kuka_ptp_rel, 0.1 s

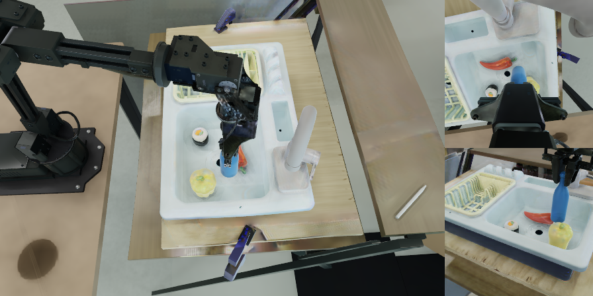R joints -13 15 -14 -1 88 -4, 356 -86 137, -1 -1 -100, -17 -99 1, 14. Camera 347 -316 563, -1 47 -88, 100 -5 -3

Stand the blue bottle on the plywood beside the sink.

PTP_REL {A1 -0.02, A2 -0.10, A3 -0.18, A4 0.00, A5 0.18, A6 -0.03}
GRIP(0.0)
